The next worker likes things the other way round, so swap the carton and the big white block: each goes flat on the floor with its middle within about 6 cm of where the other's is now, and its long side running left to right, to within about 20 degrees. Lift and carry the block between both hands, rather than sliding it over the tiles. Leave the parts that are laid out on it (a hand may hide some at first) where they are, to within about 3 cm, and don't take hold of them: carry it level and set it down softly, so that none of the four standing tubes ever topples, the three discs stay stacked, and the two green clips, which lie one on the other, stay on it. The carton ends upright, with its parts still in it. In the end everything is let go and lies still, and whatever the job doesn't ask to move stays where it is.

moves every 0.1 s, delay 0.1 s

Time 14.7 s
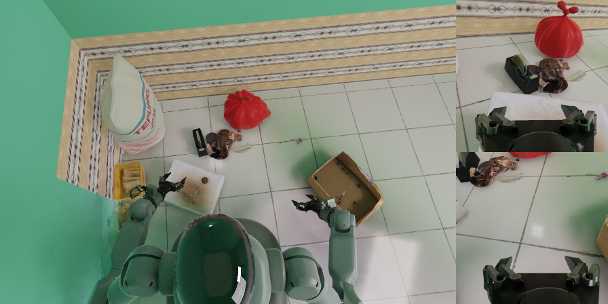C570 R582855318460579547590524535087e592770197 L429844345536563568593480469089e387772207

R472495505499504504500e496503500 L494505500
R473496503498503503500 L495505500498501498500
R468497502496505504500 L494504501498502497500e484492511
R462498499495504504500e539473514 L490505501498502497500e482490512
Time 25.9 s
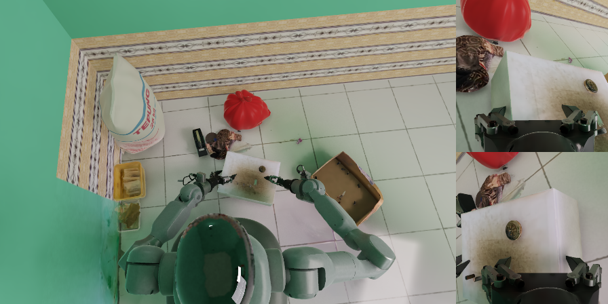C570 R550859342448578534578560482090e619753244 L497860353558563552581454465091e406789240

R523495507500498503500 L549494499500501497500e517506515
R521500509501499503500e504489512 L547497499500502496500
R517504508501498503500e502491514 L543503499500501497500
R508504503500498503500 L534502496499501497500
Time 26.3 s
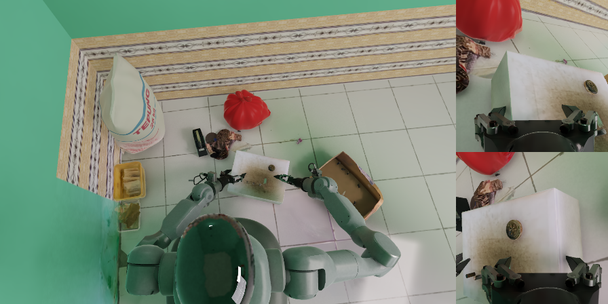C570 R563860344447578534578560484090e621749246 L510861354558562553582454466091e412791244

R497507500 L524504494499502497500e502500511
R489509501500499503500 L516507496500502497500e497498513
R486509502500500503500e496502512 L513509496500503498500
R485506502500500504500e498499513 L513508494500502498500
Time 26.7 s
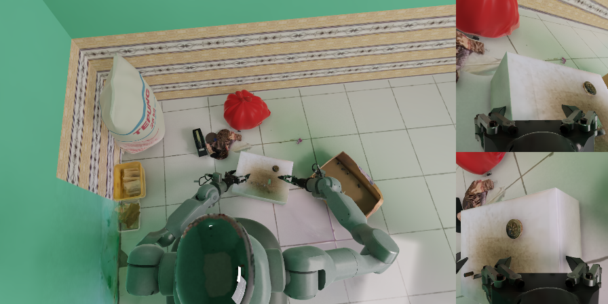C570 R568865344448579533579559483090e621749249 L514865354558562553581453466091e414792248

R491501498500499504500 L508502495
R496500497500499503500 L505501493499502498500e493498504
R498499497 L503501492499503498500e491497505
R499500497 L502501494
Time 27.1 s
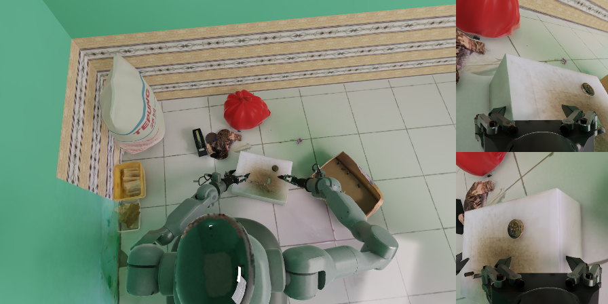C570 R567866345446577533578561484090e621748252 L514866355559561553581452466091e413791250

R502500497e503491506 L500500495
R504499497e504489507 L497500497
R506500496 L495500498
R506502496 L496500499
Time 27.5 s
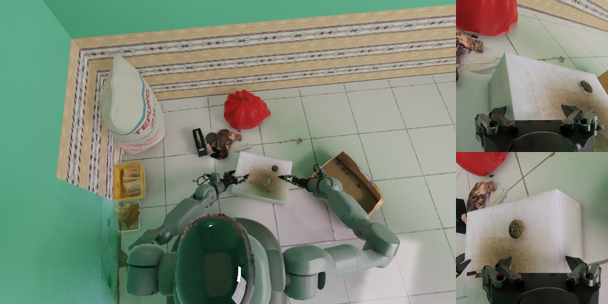C570 R568865345445576533577562484089e622746253 L513866354560560552580451464090e411790250

R504501498
R502501499
hold
hold
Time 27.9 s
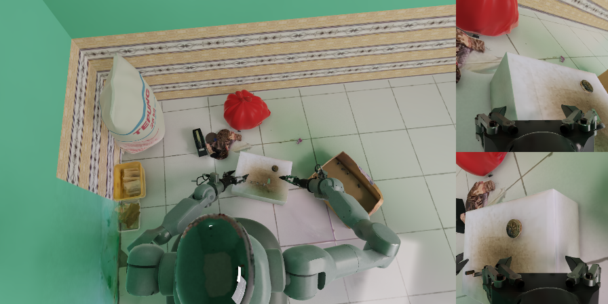C570 R569865344445577533577562484089e622745253 L512866354561560552579451464090e410790250

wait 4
R505492499 L493497501
R511484498 L486494502
R519468497 L473483506
R524457496 L468472506
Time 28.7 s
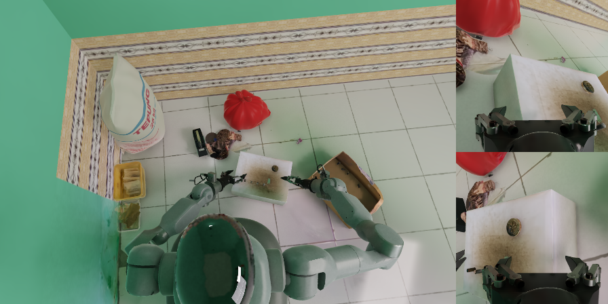C570 R572862343445577532577562484089e624742252 L508865354561561551579451464090e407789250

R526467496504497497500 L468468508
R526483494507494495500 L473470507
R521492492507494495500 L476475505
R522498489507493494500e505482495 L474476505503495500500
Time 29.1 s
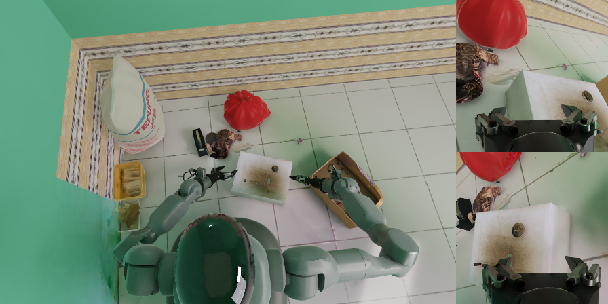C570 R581851341446577535580560492089e628732247 L496854357561561551579451464090e398785248

R523501489508492493500e505484496 L472476506505491500500e481490486
R523504488508493493500 L475478503506491500500e482490485
R523504488508493493500 L474478504506491501500
R523504488508492493500 L474478503506490500500
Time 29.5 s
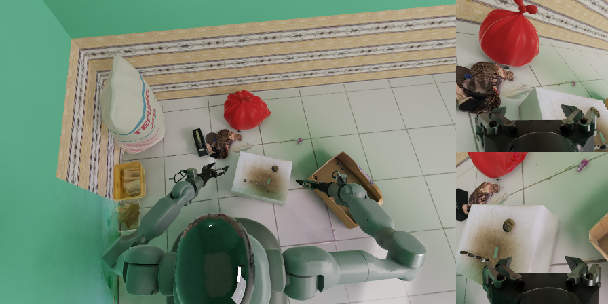C570 R590851338450578538586551508089e630726245 L485845360554557562583453471090e391781243

R522504489507493494500 L473478504506491499500
R524504489507493494500 L472479504506491500500
R525504489508493493500 L471478505506490500500
R525504490508493493500 L473478505506491500500
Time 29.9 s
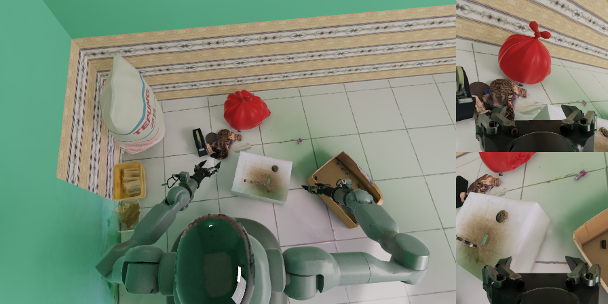C570 R598852334453577542588541523089e630723243 L474836362545551573586454479090e387779235

R524505489508493493500 L472479505506491500500
R525504490508493493500 L470478505506490500500
R524504488507493493500 L472479504506490500500e502498482
R525504490508493493500 L472478505506490500500e503499483
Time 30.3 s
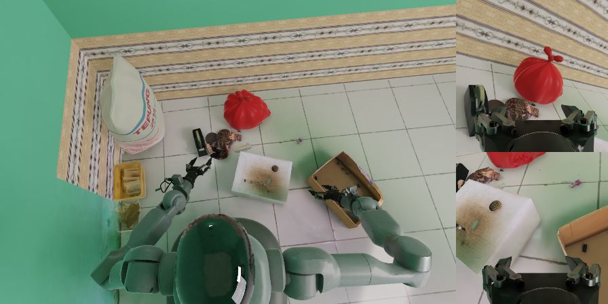C570 R607853330456577546588528537089e631721241 L462828365535544583588455487090e385777229

R525504489508493493500 L471478505506490500500
R524505489507493493500 L472479505506491500500
R524504489508493493500 L473479504506491500500
R525504490508493493500 L471479504506490500500
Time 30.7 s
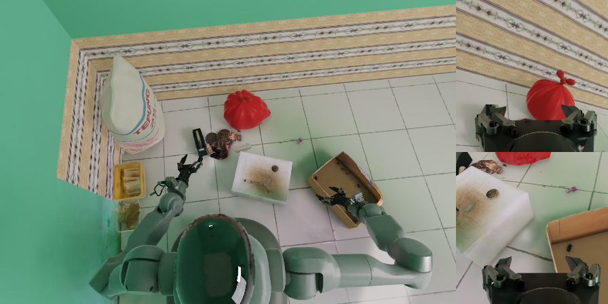C570 R615854327458575551586514549089e631721240 L451819367523537590589455495090e385776223

R525505489507493493500 L472479505506490500500
R523509491507494494500 L472479505506490500500
R521513491507494494500 L471478505506490500500
R518516490506495495500 L472479504506491500500
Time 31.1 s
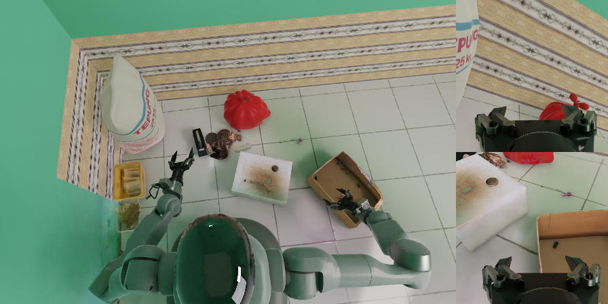C570 R625856323460573555581500559089e631722240 L439811369510529595589455504090e386776220

R512522494503497497500 L475481504505492500500e510505492
R507527496 L479485503504493500500e511505493
R501526498e493529499 L482487502504493500500
R501522498e493525497 L485490502503494500500
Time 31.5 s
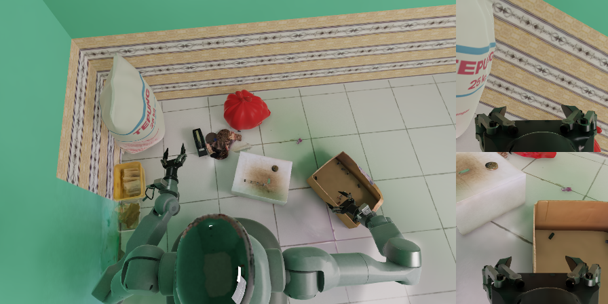C570 R629864320461573556578495562089e629730242 L429804371500522598589455511090e389777217

R501515502 L489492502502496500500
R500509503 L493494501
R499509499 L494495501502498500500
R499508500 L494496501
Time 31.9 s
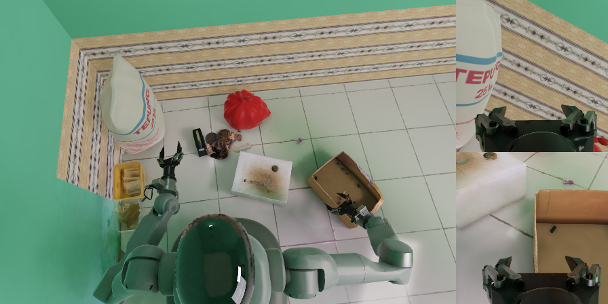C570 R630869320461573556579495562089e627737242 L426801372495519598588454513090e390778216

R499509500 L494497501501498500500
R499508501 L494497501
R499508501 L495497501501498500500
R499508501 L494496501501497500500
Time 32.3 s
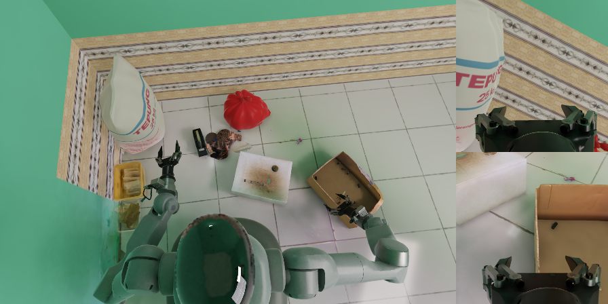C570 R630873320461573556579495562089e626740242 L424800372493518598588454515090e390778216

R499505501 L496498500
R499502501 L499498500
Re499503495
Re499503495
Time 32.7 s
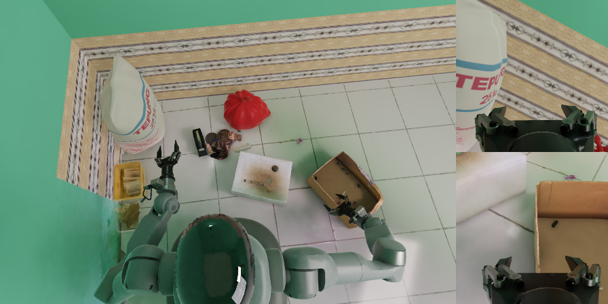C570 R630874320461573556578495562089e625742242 L422799372491518598587454516090e391778216

R499499502
hold
hold
hold
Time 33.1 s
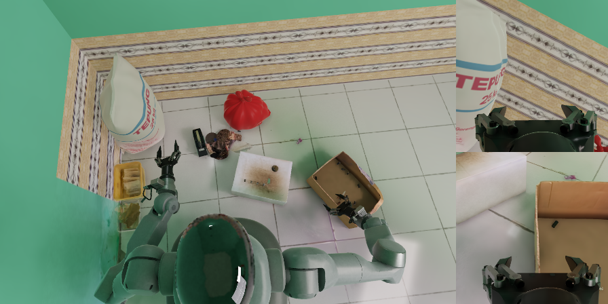C570 R630874320461573556579495562089e625743242 L422799372491518598587454516090e391778216

hold
hold
hold
R500501499500500500460
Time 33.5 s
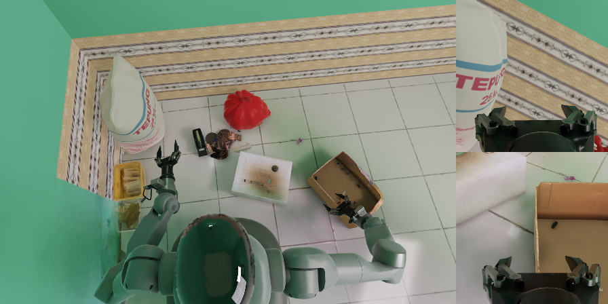C570 R630874320461573556579495562089e625743241 L422799372491518598587454516090e391778216

R500500499500500500460
R500500500500500500460
R500500500500500500460
R500500500500500500460
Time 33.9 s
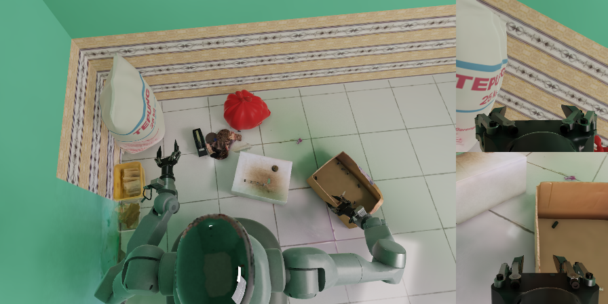C570 R629874320461573556579495562043e625743241 L422799372491518598587454516090e391778216

R500500500500500500463
R500500500500500500479
R500500500500500500494
hold
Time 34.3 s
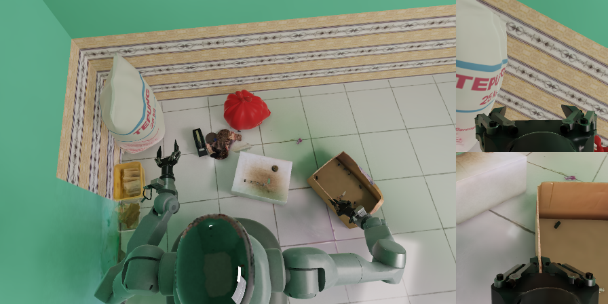C570 R629874320461573556579495562004e625743241 L422799372491518598587454516090e391778216

hold
hold
R500490500
R500481500
R502461501
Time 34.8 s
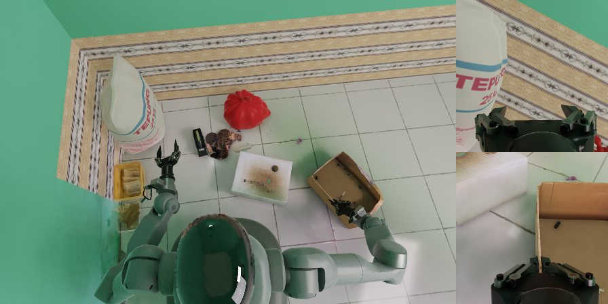C570 R629873320460573556579495562004e626740241 L422799372491518598587454516090e391778216

R503446502
R503437502
R502436501
R501438500
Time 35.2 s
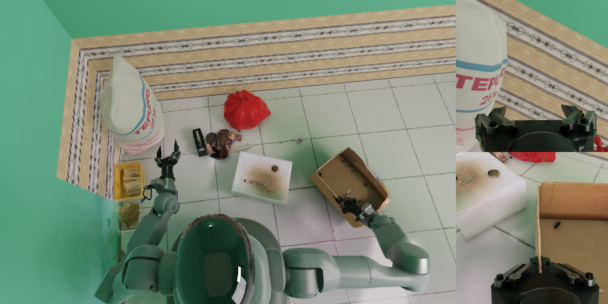C570 R629853320460573556579496561004e631721238 L422799372491518598587454516090e391778216

R502438501
R501452501
R501466500
R500484500
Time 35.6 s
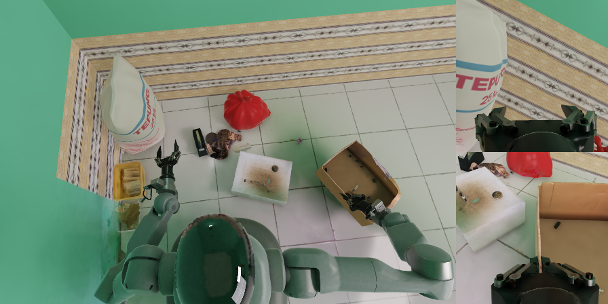C570 R629833320461573556579495561004e631702236 L422799372491518598587454516090e391778216

R501494500
R501498501
R500498501
R500498501
R501498501
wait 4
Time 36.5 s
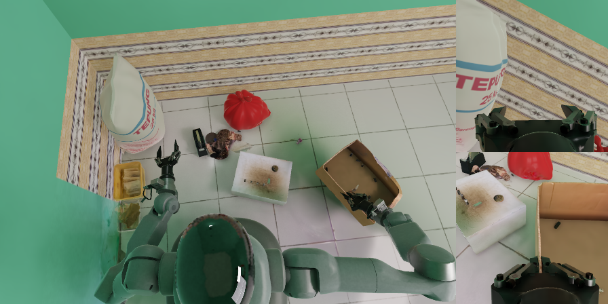C570 R629830320461573556579495562004e631699236 L422799372491518598587454516090e391778216

hold
R491500499500499500497
R481500498500497500497
R469500496500494500497
R464500496500493500497
R461499497500493501497
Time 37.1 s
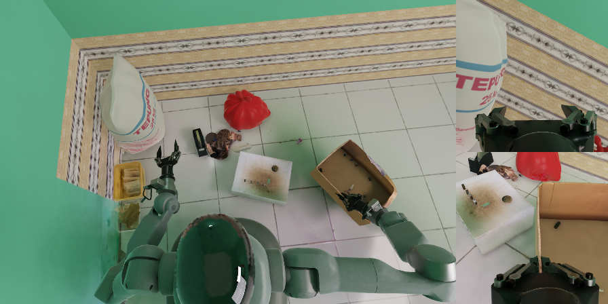C570 R621830319458573554575495566004e631697236 L422799372491518598587454516090e391778216

R461499497501494501497
R461499497501494501497
R460499496500493501497
R473499498500495500497
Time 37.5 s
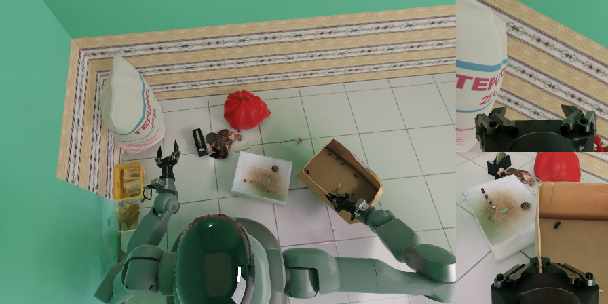C570 R606830318453573550569495572004e631696235 L422799372491518598587454516090e391778216

R474498499500495500497
R469499497500494500497
R460498497501493501497
R472499499501496501497
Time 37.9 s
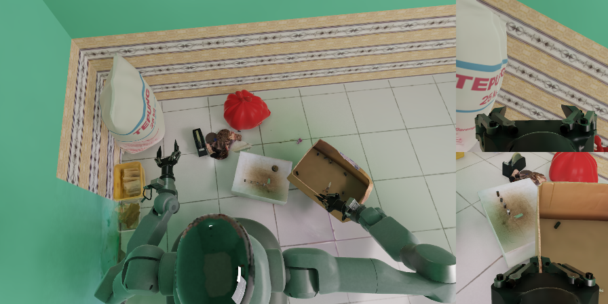C570 R595830317450573546563495578004e631696235 L422799372491518598587454516090e391778216

R471499499500496501497
R467500497500494500497
R457498497501492501497
R471499498501495501497
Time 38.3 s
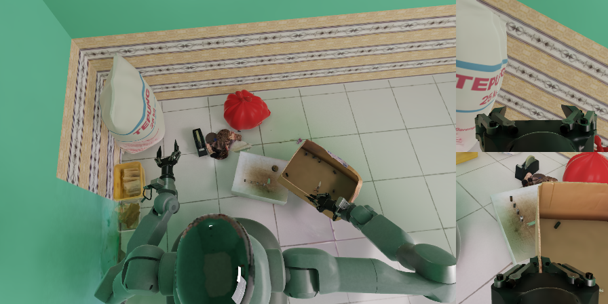C570 R584830316447573542557495582004e631698235 L422799372491518598587454516090e391778216

R471499499501496501497
R467500498500495500497
R457498497500493501497
R470497499501495502497
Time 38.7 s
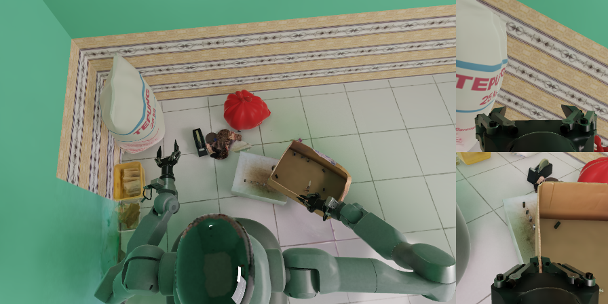C570 R572831315444574538551495586004e631701236 L422799372491518598587454516090e391778216

R471498498501495502497
R467500497500494500497
R457498496500493501497
R469497498501495502497
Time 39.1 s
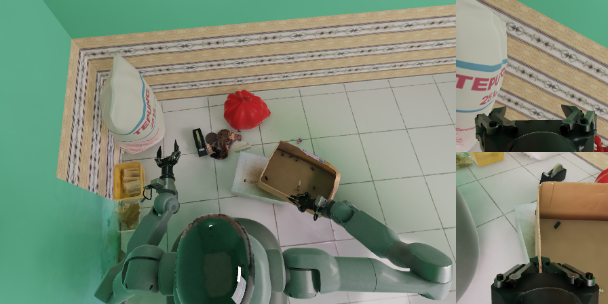C570 R561831314441574534545495589004e632705236 L422799372491518598587454516090e391778216

R470498498501495502497
R466500497500494500497
R456497496500493501497
R469496498501495502497
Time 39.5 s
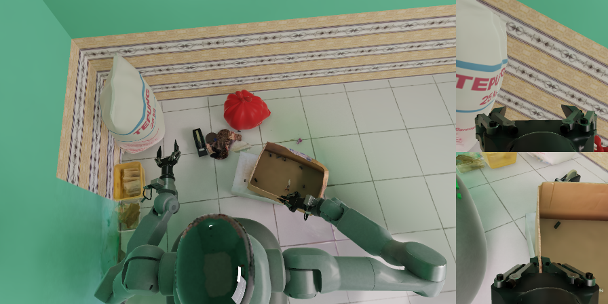C570 R549831313439574529538495592004e632711237 L422799372491518598587454516090e391778216

R470497498501495502497
R467500497500494500497
R456497496500492501497
R469496498501495502497
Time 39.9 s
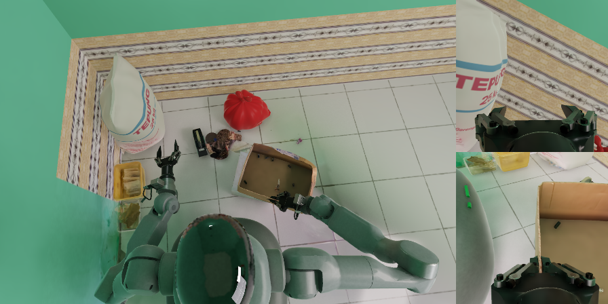C570 R537831312437574524530495595004e631719238 L422799372491518598587454516090e391778216

R470497498501495502497e495526500
R466500497500494501497e493533501
R455496498501494502497
R469495500501496502497
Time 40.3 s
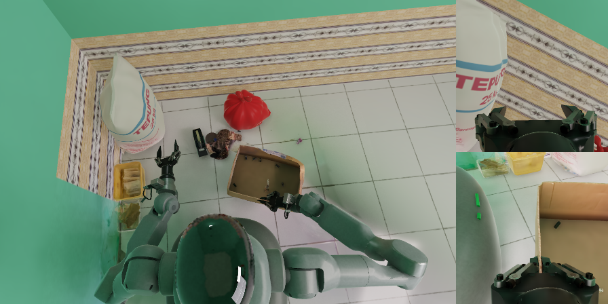C570 R526831311435574519523495597004e629729240 L422799372491518598587454516090e391778216

R469496497500495502497
R466499496500494500497
R457498495501493501497
R469497496500495502497
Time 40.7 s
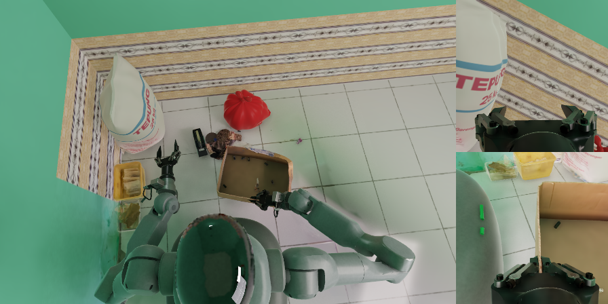C570 R514831311434574514516495599004e626739243 L422799372491518598587454516090e391778216

R469497496500495502497
R466499496500494501497
R457498495500493502497
R471498496500495501497e485524508
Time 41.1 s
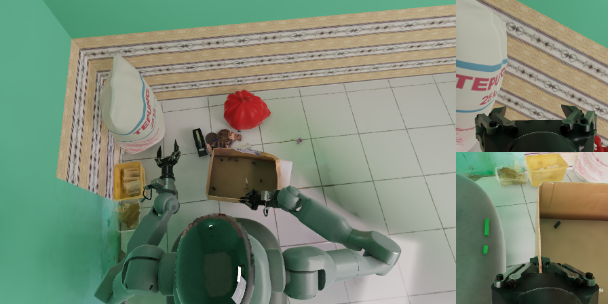C570 R502830310433573509508495600004e621749248 L422799372491518598587454516090e391778216

R471498497500495501497e484524509
R466499497500495501497
R457497496501493502497
R471498495500495501497
